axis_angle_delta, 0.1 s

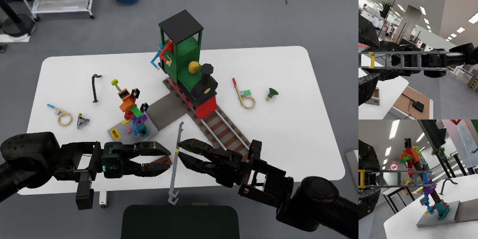R 333 -7 229, 40 90 -14, -50 9 -86, 31. L 301 25 251, 4 -99 -12, -50 9 -86, 46. Camera 161 -12 856, 39 1 -92, 0 -100 -1

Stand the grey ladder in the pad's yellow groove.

right position: 0.0 0.0 0.0; gripper: 0.0
left position: 0.0 -0.5 0.0; rotation: 0.19 0.72 -0.66 0.1; gripper: 4.6
